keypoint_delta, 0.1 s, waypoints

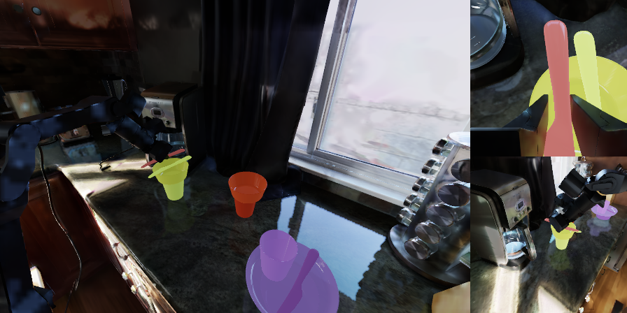R -243 315 591, 40 79 47, 76 0 -65, 14. Camera 478, 1 47 88, 100 -2 0

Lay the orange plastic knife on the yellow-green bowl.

R501511500502501497494502504
